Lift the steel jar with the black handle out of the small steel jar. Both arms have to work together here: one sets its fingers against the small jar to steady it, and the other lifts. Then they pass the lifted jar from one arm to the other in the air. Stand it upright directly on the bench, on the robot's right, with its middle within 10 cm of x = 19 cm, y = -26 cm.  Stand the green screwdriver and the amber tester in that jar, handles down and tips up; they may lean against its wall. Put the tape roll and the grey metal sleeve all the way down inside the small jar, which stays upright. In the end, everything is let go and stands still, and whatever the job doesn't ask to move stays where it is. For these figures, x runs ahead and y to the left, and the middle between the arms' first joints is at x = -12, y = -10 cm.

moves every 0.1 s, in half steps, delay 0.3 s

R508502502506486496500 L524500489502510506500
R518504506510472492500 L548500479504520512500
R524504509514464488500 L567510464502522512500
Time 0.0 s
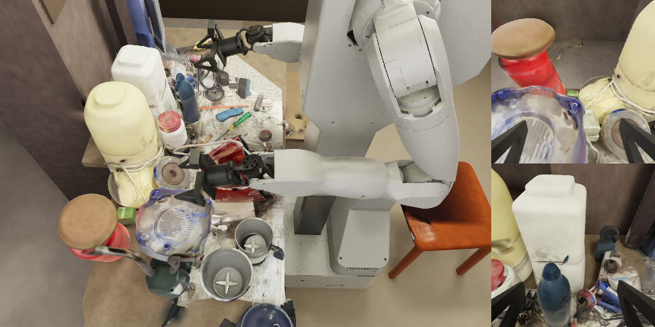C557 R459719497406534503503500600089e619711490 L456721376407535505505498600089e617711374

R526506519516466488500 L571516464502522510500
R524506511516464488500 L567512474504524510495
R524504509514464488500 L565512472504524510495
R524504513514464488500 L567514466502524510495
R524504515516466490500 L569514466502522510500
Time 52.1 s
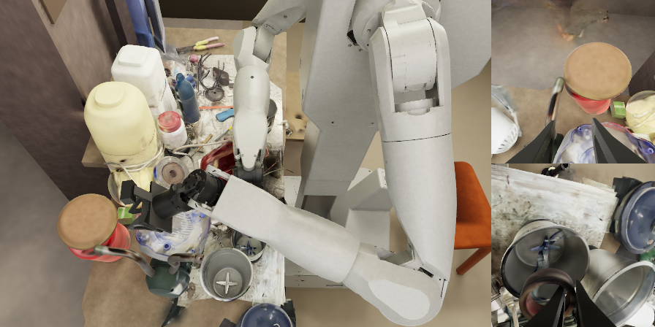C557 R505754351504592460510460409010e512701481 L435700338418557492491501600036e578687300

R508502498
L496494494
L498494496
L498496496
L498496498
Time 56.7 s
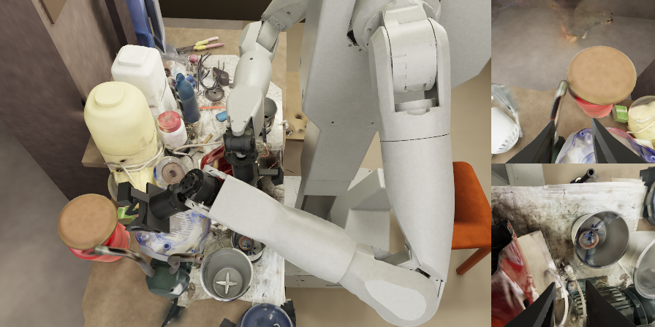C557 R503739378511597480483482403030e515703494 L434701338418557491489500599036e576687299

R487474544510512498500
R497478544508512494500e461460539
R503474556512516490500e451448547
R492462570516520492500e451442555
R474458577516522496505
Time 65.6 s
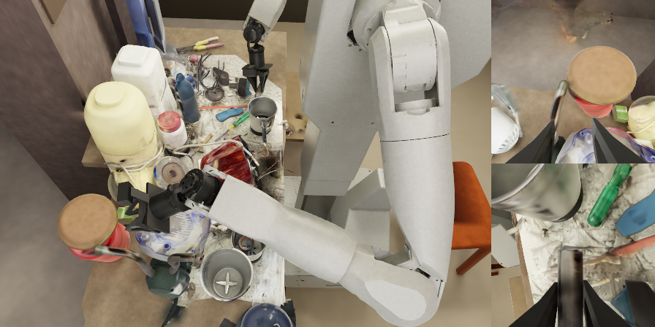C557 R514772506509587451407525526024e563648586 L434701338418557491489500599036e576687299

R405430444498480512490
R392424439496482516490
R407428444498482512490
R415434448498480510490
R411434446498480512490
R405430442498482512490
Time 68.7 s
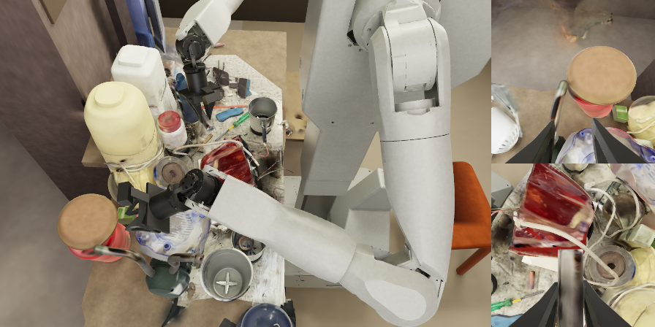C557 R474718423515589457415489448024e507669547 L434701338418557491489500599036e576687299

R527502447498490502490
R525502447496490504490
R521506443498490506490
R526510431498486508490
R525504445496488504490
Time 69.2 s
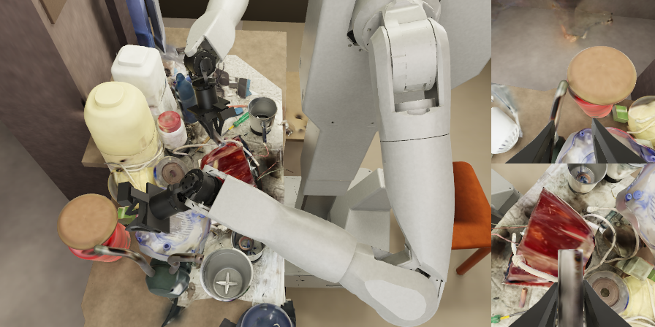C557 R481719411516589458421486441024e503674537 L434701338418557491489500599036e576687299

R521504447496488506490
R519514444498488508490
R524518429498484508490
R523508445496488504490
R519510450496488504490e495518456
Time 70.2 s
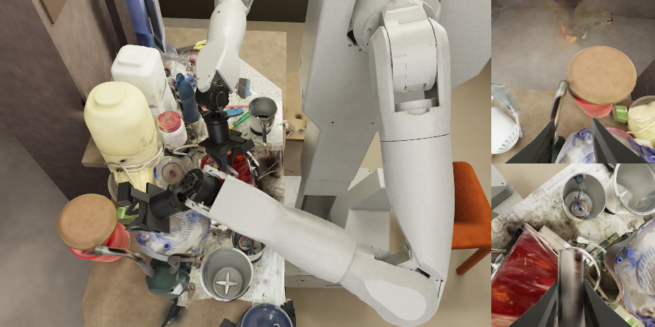C557 R489728386514591460437478426024e496680516 L434701338418557491489500599036e576687299

R517536438498484508490
R519520454498488504490
R519518452496488504490e511524454
R519528444496486506490e517530446
R521540439498486506490
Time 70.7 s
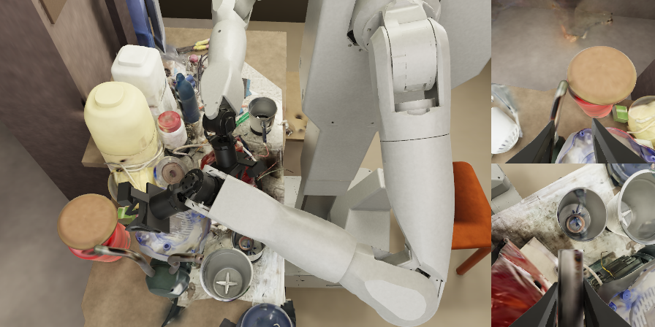C557 R496735374517591463447476418024e495683503 L434701338418557491489500599036e576687299

R534542435498482502490
R531536437498482504490
R523532443498486504490e525528443
R513520460498492504490e529530461
R513526474
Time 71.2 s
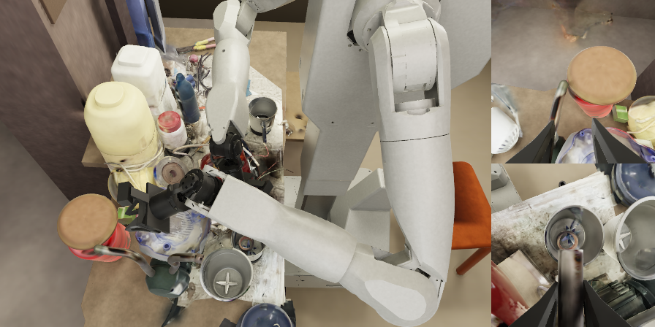C557 R501744362518592464460474412024e497687491 L434701338418557491489500599036e576687299

R514530486498496500490
R508528490
R504522490e526522489
R506516490e528526489
R510516488498498498490
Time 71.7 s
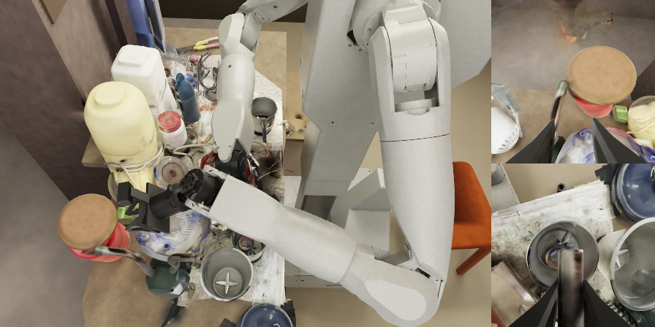C557 R503750356518592465464472411024e501692483 L434701338418557491489500599036e576687299

R512516492
R506512490
R502512492498498500490e520516490
R504508492e522518491
R508504494
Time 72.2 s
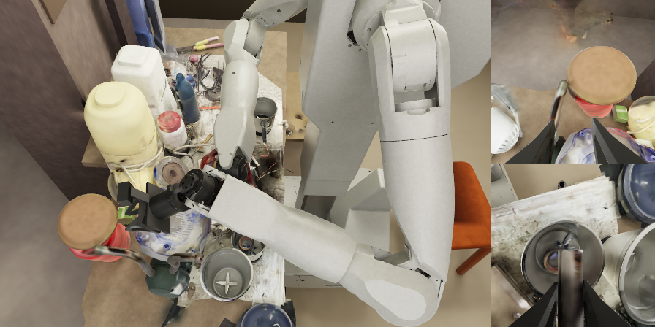C557 R503755355518592465465473411024e505695482 L434701338418557491489500599036e576687299

R508502498
R502500498
hold
hold
R508518492
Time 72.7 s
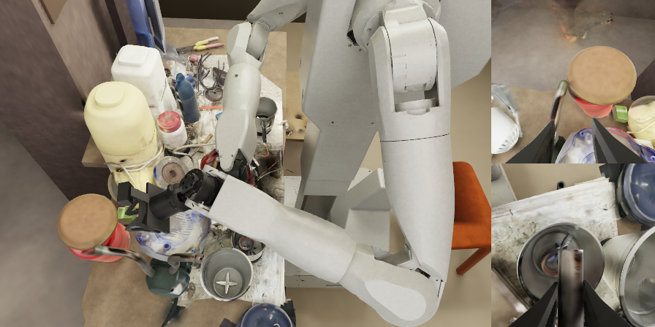C557 R503756354518592464465472411024e507697481 L434701338418557491489500599036e576687299

R514536486500498502490
R514546486
R512552494
R506542498e532524491
R502532500e532522493
R506516500500502498514
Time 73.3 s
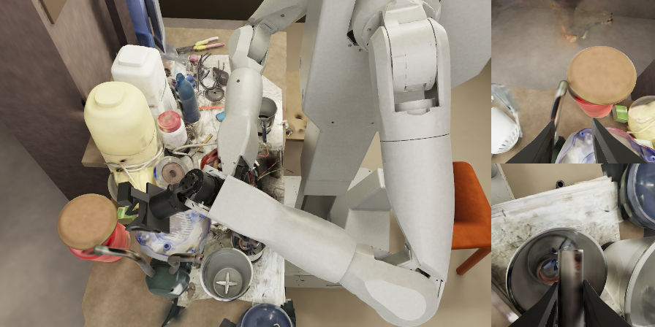C557 R505763352518592464467471410024e509699479 L434701338418557491489500599036e576687299

R510506498500500498512
R502498498500500500510
hold
hold
hold
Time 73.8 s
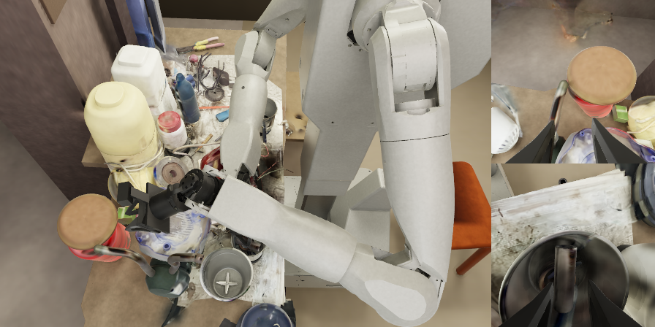C557 R505768352517592464466472410034e513702478 L434701338418557491489500599036e576687299

R498472500
R498444500
R496426498
R492426500
R494460504
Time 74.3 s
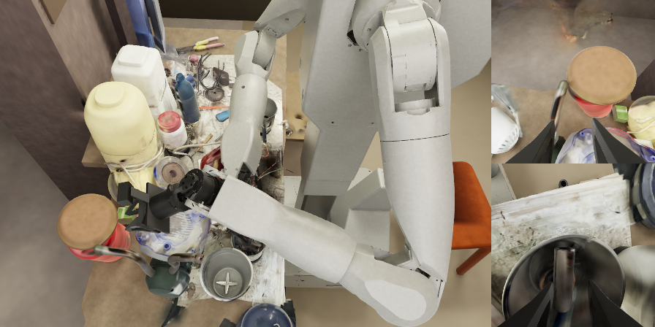C557 R506763352518592465467472410034e513701478 L434701338418557491489500599036e576687299

R498492506
R498506504
R500508506
R502506504
R502506504
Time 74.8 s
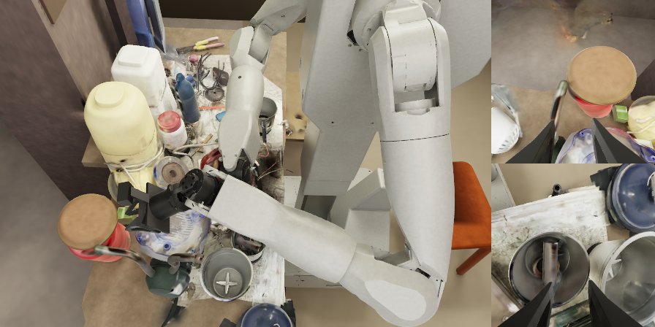C557 R504751351517591463467470410034e509699478 L434701338418557491489500599036e576687299

R502504502
hold
hold
hold
R493472528498516502500
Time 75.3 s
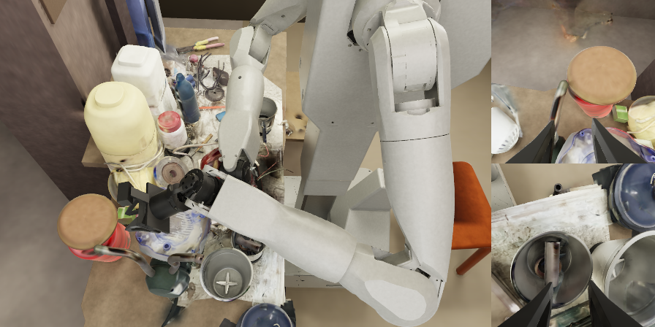C557 R505752351517592463467470410034e510699481 L434701338418557491489500599036e576687299

R485442554496532502500
R484428574496538502500
R478430577496538506500
R482430576496536506500
R486430578494536504500
R484436584494538502500
R482440592494538502500
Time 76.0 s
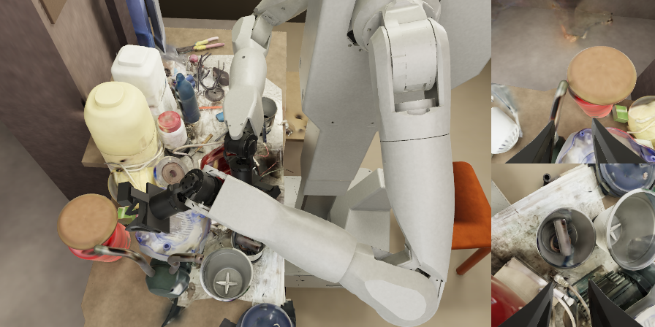C557 R501737367502591458442467426034e512700497 L434701338418557491489500599036e576687299

R486458588494532500500e550514577
R488468580496526500500e560520565
R496476572496524498500
R505490544498512498500
R501486544496512498500
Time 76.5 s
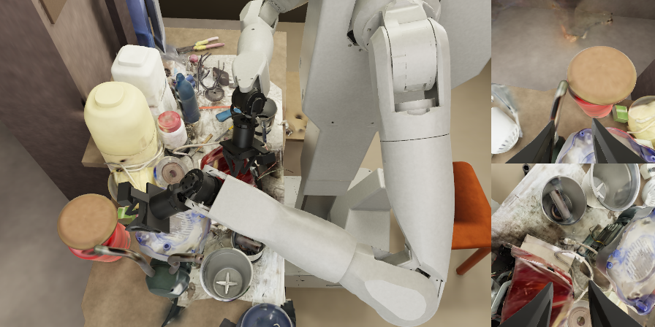C557 R495722387486588455423461449034e518700514 L434701338418557491489500599036e576687299

R491478556494518500500e563518539
R484476572494522500500e579522544
R501494552498514498500e571522526
R511500552498512494500
R507492556494514496500
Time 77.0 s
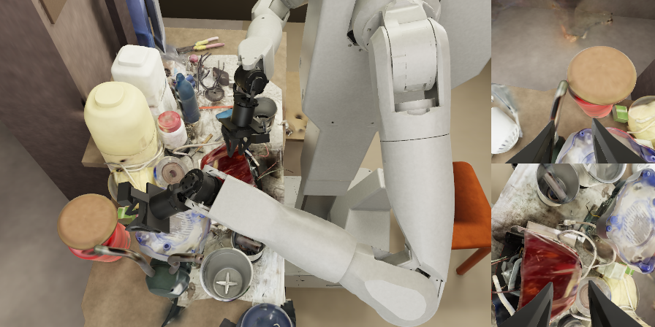C557 R492717400478586454417459463034e529703525 L434701338418557491489500599036e576687299

R488482574494520500500e577508544
R491494556498514500500e569514520
R505502548496512496500e574516514
R509500554494512494500
R500494570494518496500
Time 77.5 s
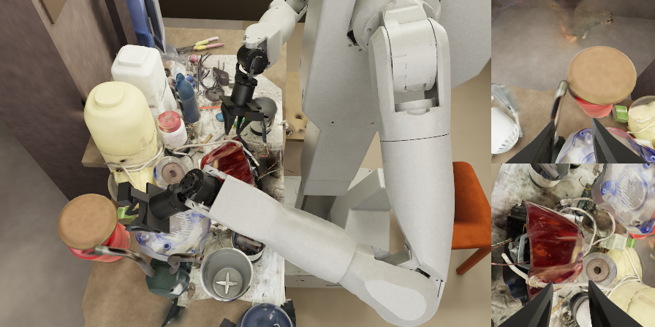C557 R490715415473585456412459476034e545705534 L434701338418557491489500599036e576687299

R495498552498512498500e560504515
R493504550498514498500e570512500
R499508550494518496500
R499512562494520494500
R497508546498512496500e560506499
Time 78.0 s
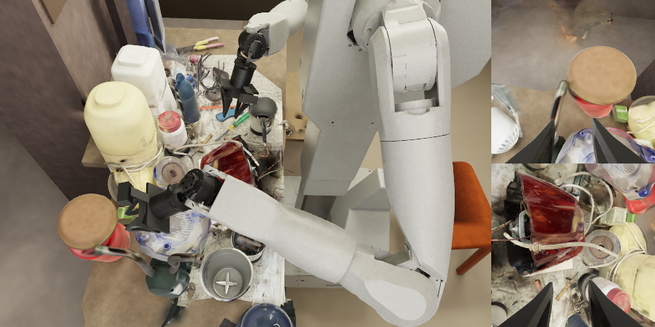C557 R489715429470585456409461488034e560706539 L434701338418557491489500599036e576687299

R489516544500516498500e566512480
R487520542496522496500
R491528546494524494500
R485540548498526494500e567514466
R473552547500528494500e565522444
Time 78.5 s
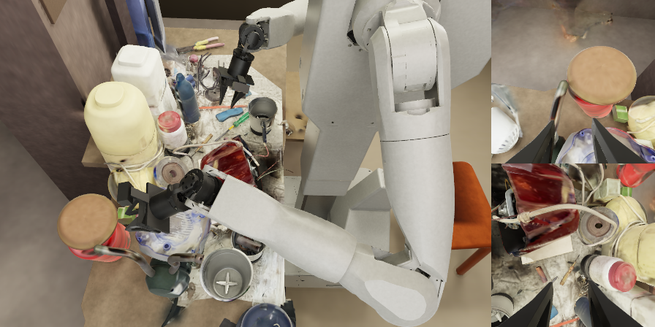C557 R487718441466584458407464504034e576708537 L434701338418557491489500599036e576687299

R483550526498524492500
R486554510496522492500
R472560517500524494500e536526423
R466560517502526494500e534530407
R470568505500526492500e530530397
